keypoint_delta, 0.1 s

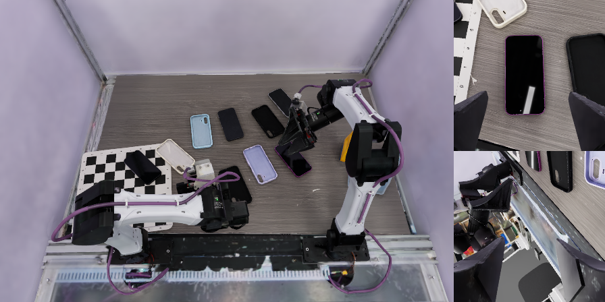R 170 778 449, -84 50 -21, 52 85 -6, 59. L -89 831 319, -22 56 80, 97 3 25, 89. Camera 953, -2 87 48, 100 2 0

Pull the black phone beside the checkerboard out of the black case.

done
